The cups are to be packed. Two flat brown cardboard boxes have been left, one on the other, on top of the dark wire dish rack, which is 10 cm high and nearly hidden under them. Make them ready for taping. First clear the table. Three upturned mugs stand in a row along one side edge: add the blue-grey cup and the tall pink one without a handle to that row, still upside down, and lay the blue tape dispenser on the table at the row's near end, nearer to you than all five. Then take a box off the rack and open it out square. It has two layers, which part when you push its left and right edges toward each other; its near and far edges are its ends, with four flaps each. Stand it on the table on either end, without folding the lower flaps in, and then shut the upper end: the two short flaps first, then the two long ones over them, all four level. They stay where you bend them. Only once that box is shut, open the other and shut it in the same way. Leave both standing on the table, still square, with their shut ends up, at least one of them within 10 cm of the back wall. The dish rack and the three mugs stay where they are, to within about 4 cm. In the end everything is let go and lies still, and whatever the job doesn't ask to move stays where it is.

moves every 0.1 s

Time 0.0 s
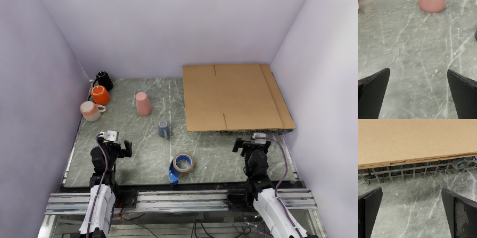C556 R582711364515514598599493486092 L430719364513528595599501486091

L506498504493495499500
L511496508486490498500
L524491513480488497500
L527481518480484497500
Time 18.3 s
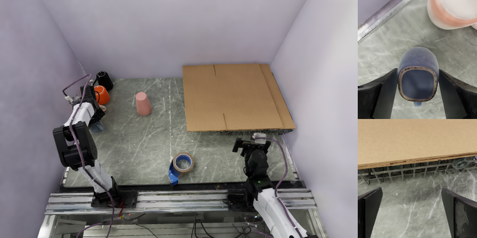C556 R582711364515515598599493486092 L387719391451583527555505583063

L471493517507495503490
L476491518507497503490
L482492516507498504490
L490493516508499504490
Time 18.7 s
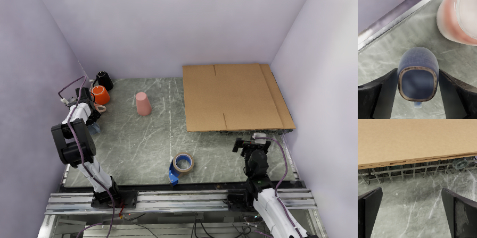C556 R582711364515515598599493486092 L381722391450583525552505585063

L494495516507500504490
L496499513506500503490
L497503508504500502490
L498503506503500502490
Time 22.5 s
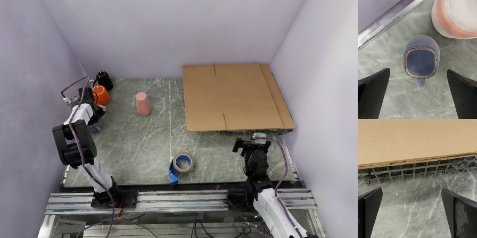C556 R582711364515515598599493486092 L385719392449582528554505584091

L535448499500502498500
L538466506498503498500
L539485509495504497500
L528497504494502497500
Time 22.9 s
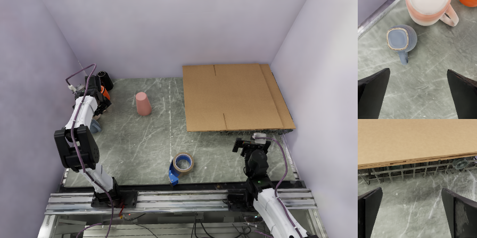C556 R582711364515515598599493486092 L397705397452580535561502579091

L527502507493503497500
L528503508493503497500
L535500515493505497500
L529500512495504497500
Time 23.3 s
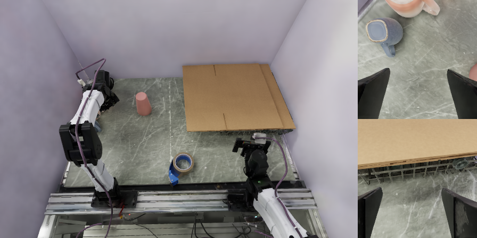C556 R582711364515515598599493486092 L406703402456582536567503574091

L529500511495504497500
L528501510495504497500
L534499516495505497500
L531502513496504497500
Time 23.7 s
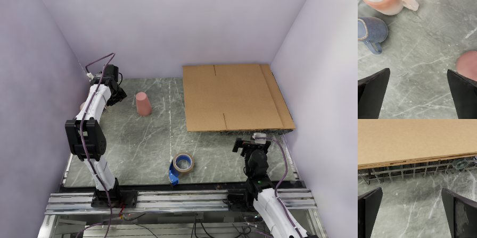C556 R582711364515515598599493486092 L414700406458583538571504570091

L533504512495505496500
L532505511495505496500
L537502516495506496500
L533504513496505496500
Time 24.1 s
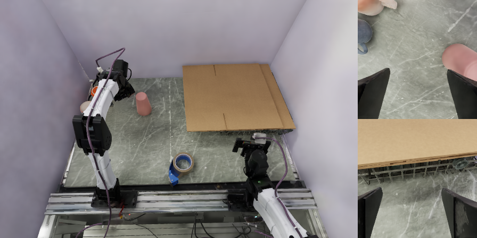C556 R582711364515515598599493486092 L423698413462583541577503564091

L535507511495505496500
L535509509495505496500
L538509513495506496500
L534510510495505496500
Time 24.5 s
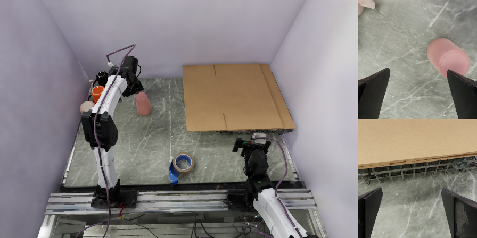C556 R582711364515515598599493486092 L436697419467583545582502557091

L530512506495505496500
L524513503494504497500
L521512503495503497500
L520512504495503497500
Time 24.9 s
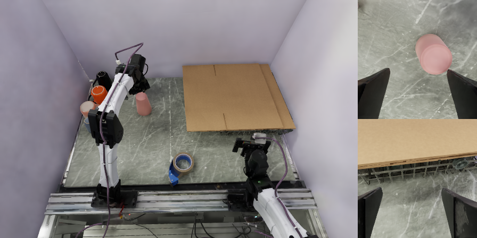C556 R582711364515515598599493486092 L443698422470584546585502552091

L518513501495503498500
L515513500495502498500
L513512500495502498500
L512511500495502498500
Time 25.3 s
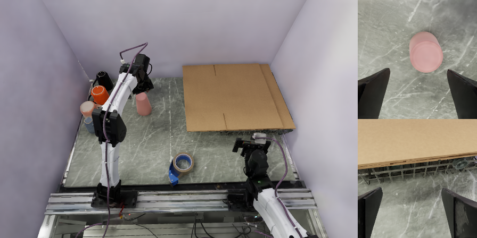C556 R582711364515515598599493486092 L446699423472584546587502550091

L512511500495502498500
L512512499495502498500
L509512498495501498500
L507512497495501498500
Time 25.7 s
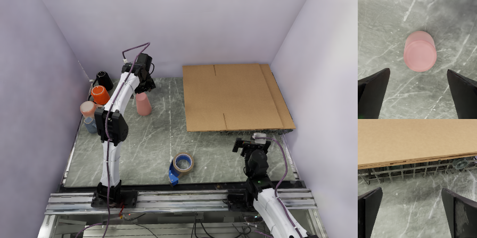C556 R582711364515515598599493486092 L449699424473584546588502548091

L504511497496500498500
L503510497496500498500
L503510497496500498500
L503510497496500498500
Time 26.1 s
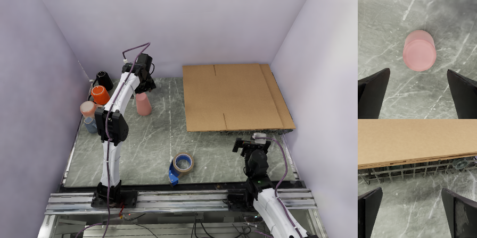C556 R582711364515515598599493486092 L450699424474585546588501548091

L503510498496500499500
L502508498497500499500
L501504499
hold
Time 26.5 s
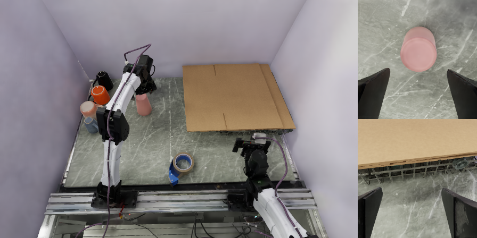C556 R582711364515515598599493486092 L450702424475587543588502547091

L499498500
L499497500
L499497500
L499497500
L499497500
L499498500
L499498500
L499498500
L499498500
L499510508502500500500
L498519515504500499500
L498523517505500499500
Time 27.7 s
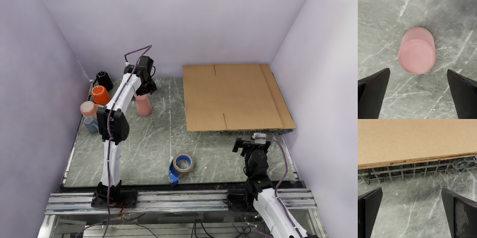C556 R582711364515515598599493486092 L451706425475587543588502548091

L497524516504500499500
L497518516504500499500
L495515515504501499500
L495517512
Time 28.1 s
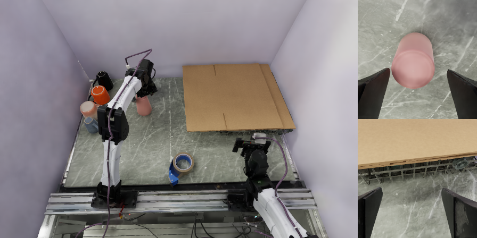C556 R582711364515515598599493486092 L450711427475586545587500549091

L496519508
L497514507500502501500
L497512506
L496513504499502501500
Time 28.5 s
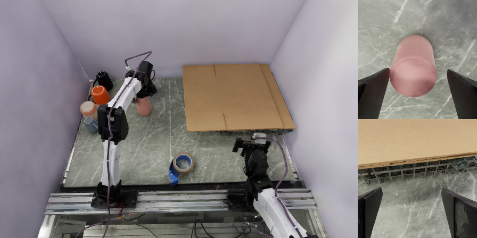C556 R582711364515515598599493486092 L450713428475586545587500549091

L496516502498502502500
L494519501497502502500
L495518501497502502500
L495516501497502502500
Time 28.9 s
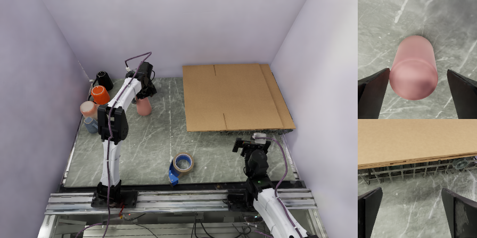C556 R582711364515515598599493486092 L449714428475586545587500549091

L496514502497502502500
L496514502498502502500
L496514501498502502500
L497514501497502502500
L497513501497502501500
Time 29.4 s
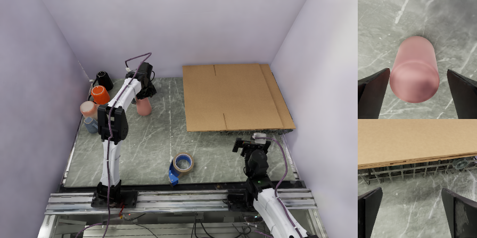C556 R582711364515515598599493486092 L449715428475586545587500549091

L498510501498501501460
L499505501499501500460
L500499501501500500460
L501498501501500500460
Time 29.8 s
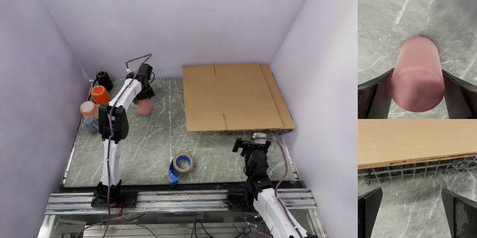C556 R582711364515515598599493486092 L448718429474587543588502548070

L501498500501500500460
L501498500501500500460
hold
hold
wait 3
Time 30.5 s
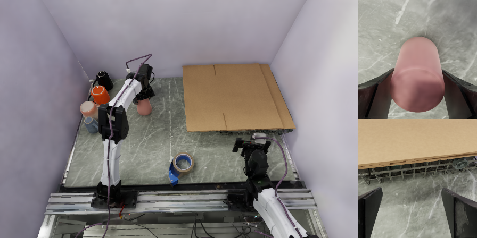C556 R582711364515515598599493486092 L448718429475587543588502548070

hold
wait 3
L498482496498500500490
L498465491496500500490
L490455483496501499490
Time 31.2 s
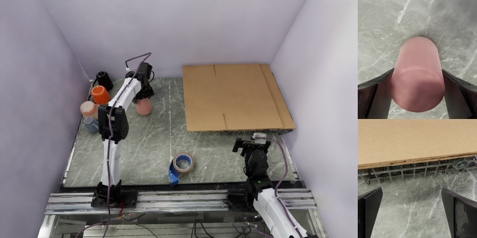C556 R582711364515515598599493486092 L448714428475586543588502548070

L483453475496501498490
L475473460492502498490
L469480452492502498490
L469481453494502498490
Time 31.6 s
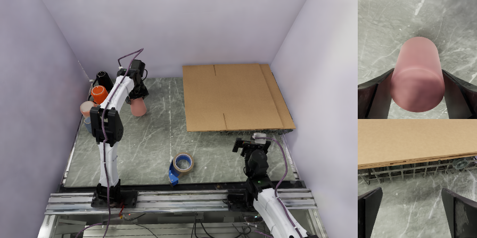C556 R582711364515515598599493486092 L441709419475589537588505548070

L473482457496503498490
L477484464498503497490
L478488464498503497490
L484489474499503497490
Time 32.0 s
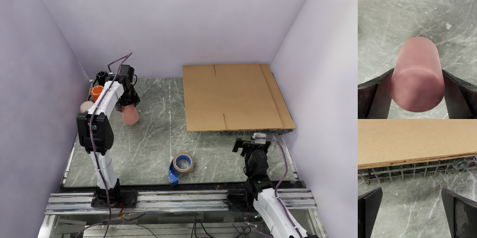C556 R582711364515515598599493486092 L432707406476592532588506547070

L483489474499503497490
L483489473500504497490
L479492465499504497490
L483491472499503498490
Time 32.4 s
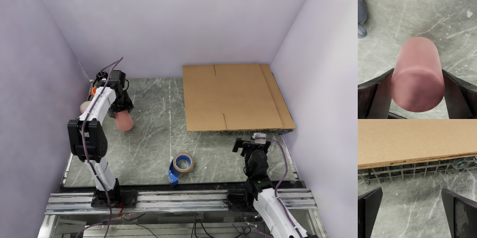C556 R582711364515515598599493486092 L425707396478593530588506547070

L482489475501503498490
L482491475501504498490
L478496466499504498490
L483494473499503498490
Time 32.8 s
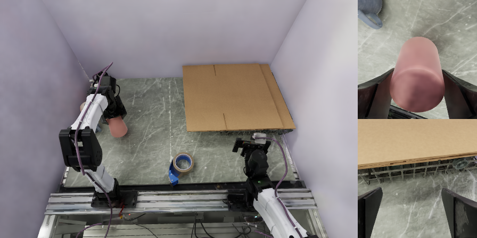C556 R582711364515515598599493486092 L418707386478593529588506546070

L480492476501503498490
L480493476501504499490
L475497469500505499490
L481495477500504499490
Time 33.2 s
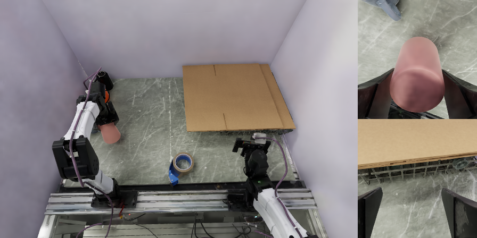C556 R582711364515515598599493486092 L411707378478593528588507546070

L478494482503505499490
L475495485504505500490
L469498481504505500490
L461496485507503501490
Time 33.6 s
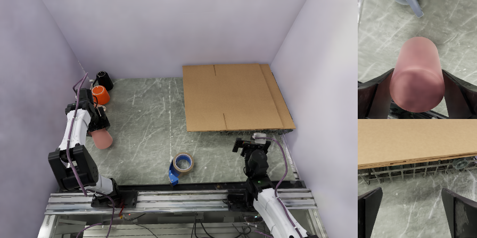C556 R582711364515515598599493486092 L401707370477593530588506547070

L459495494509503501490
L459496500511503502490
L471496505509504501490
L474502509510504501490
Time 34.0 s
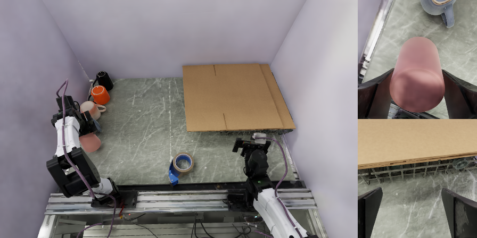C556 R582711364515515598599493486092 L388708367474590535586506550070

L477504513510504501490
L478507514510504500490
L483504513508503500490
L491507512506503500490
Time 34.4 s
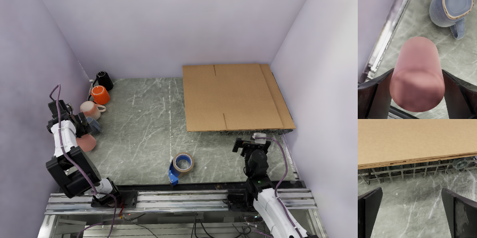C556 R582711364515515598599493486092 L381710368472587541586504551070

L499512510503504499490
L503516507501503497490
L503515506500503497490
L502512507501502497490
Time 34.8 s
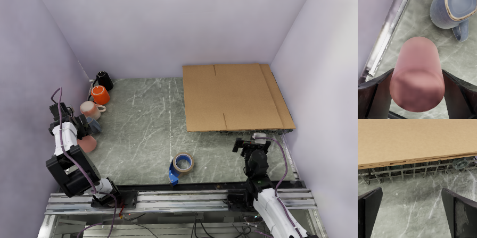C556 R582711364515515598599493486092 L381714368472586542586503550070

L502509507501502498490
L501508506501502498490
L501508507501502498490
L501510506501502498490
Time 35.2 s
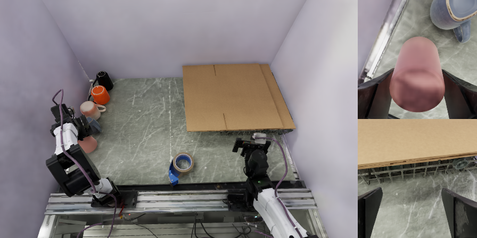C556 R582711364515515598599493486092 L381716368472586542586503550070

L502509506501502498490
L502507505501502498490
L502503506501502498490
L501502506501502498490
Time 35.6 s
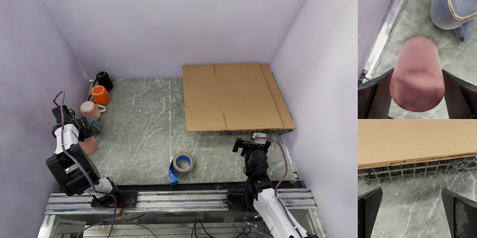C556 R582711364515515598599493486092 L381718368472586542586503550070

L502501506500502498490
L502501505500502497490
L502501505500502498490
L501501505500502498490
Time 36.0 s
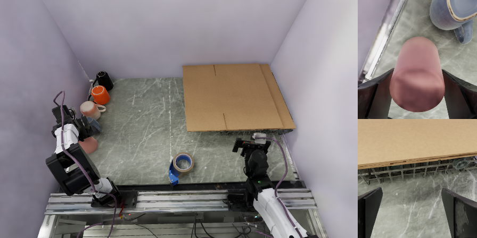C556 R582711364515515598599493486092 L381718368473586543587503549070

L501501504
L501500503
hold
hold
hold
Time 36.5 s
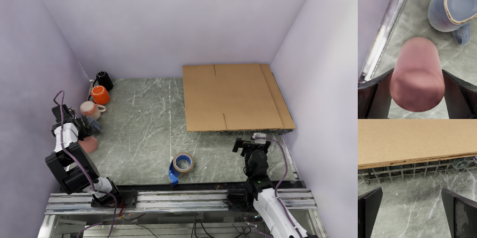C556 R582711364515515598599493486092 L381718369474586543587502549070

L501500500500500499523
L502500500500500499523
L502500499500500499522
L500498499
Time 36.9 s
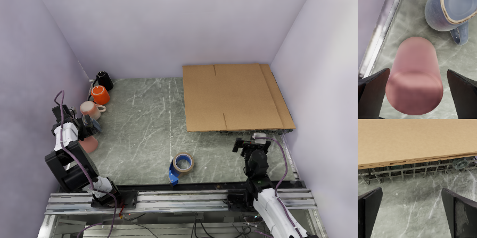C556 R582711364515515598599493486092 L382719370476587543588500548091

L498496498
L498496498
L498496498
L505480487498499500500
L511465475495498498500
L518448473496498499500
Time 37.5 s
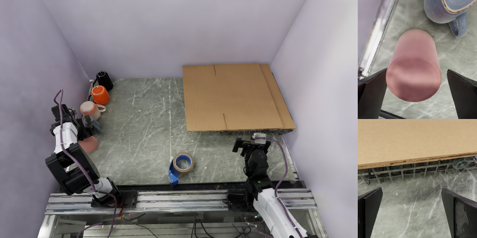C556 R582711364515515598599493486092 L384715367478588541588500547091

L523439477498497501500
L534457482498497502500
L545478486495498501500
L548494488494497500500
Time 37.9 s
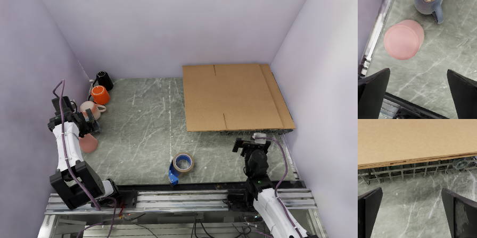C556 R582711364515515598599493486092 L394700364476587543589502546091

L546502489494497500494
L542503489495496500494
L542504489496496501495
L529507489497495500500
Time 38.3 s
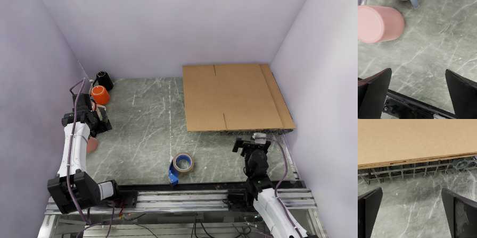C556 R582711364515515598599493486092 L409698364478588543591502542086

L529510489496495500500
L530512488496495500500
L538513489496497501500
L531512490497498501500
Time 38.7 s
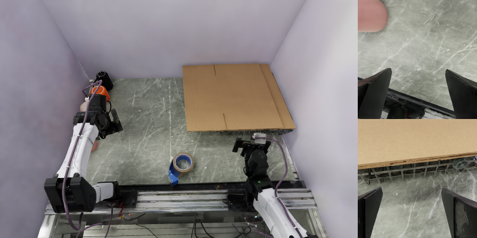C556 R582711364515515598599493486092 L421699364480589542592502540086

L528512489497497501493
L528512489497496502493
L535512489497497502495
L529512490497498502500
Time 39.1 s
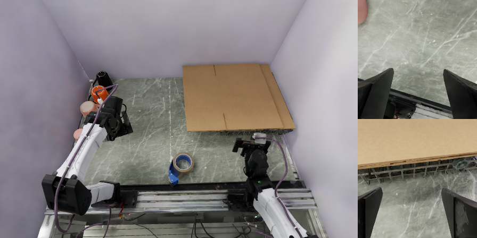C556 R582711364515515598599493486092 L433700362483589542593500536080

L526514490497497502500
L527516491497496503500
L534517490496498503500
L528516491496498503500
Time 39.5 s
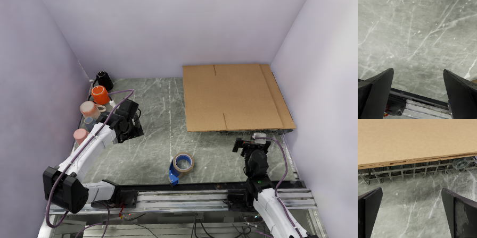C556 R582711364515515598599493486092 L445703360486590542594500533080

L526515492497497503493
L527512493499497503493
L535511493500499503495
L528509495500499503500
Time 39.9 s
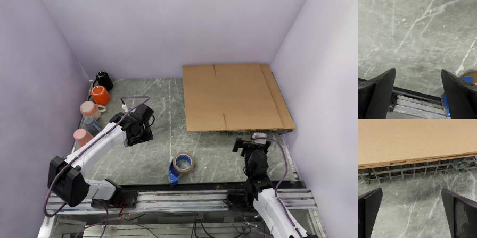C556 R582711364515515598599493486092 L456706357487591539595501530073

L528507497501498503500
L529505498502497503500
L537506496502499503500
L529506496501499503500
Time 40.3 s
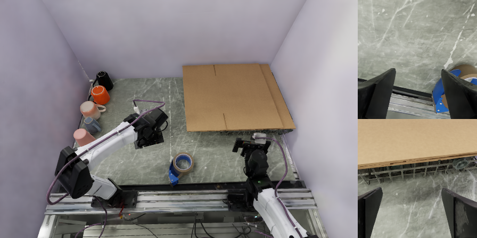C556 R582711364515515598599493486092 L466708356488591539596500527073

L527507496501499503494
L528507496502499503494
L536508494502501504495
L529507495502501504500
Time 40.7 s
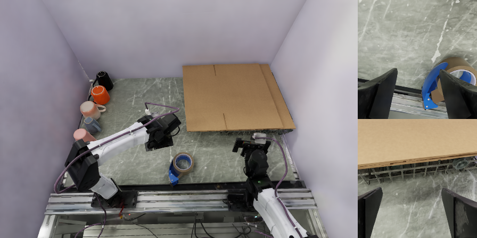C556 R582711364515515598599493486092 L479710353490592539597501523068

L528508496503500504500
L528507496503499504500
L535508494504500503500
L528508495503500504500
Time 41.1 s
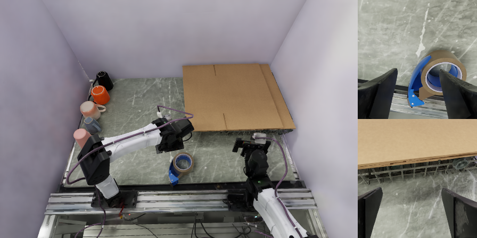C556 R582711364515515598599493486092 L490713350492592539598501519068

L526509495503500504494
L528508496504500503494
L534508495504501503495
L527509494504501504500
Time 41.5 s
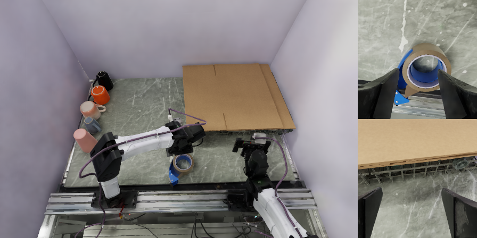C556 R582711364515515598599493486092 L501715348494592540599500516062

L522509496503500504500
L516507498504498504500
L515506499504498503500
L513506498504499504500
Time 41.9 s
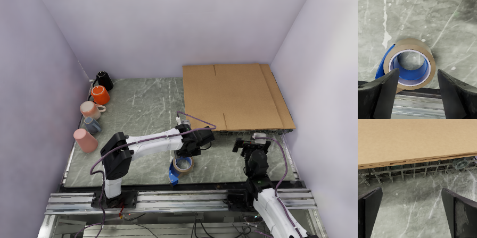C556 R582711364515515598599493486092 L508716347495591541599499515062

L509507498504499504500
L506506500504499504500
L504505500504499504500
L504504501504499504500
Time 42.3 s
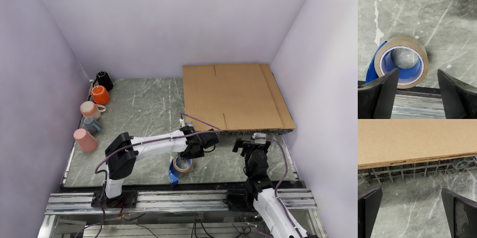C556 R582711364515515598599493486092 L512717345496591541599498515062

L505504501504499504500
L504505500503499505500
L501506501503499505500
L498505501503499505500
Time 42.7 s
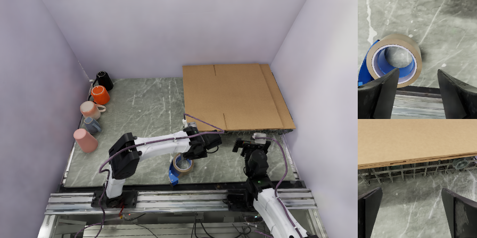C556 R582711364515515598599493486092 L515718345496591541599498514062

L495504502503499505500
L494504502503499505500
L495503502503499505500
L495503502503499505500
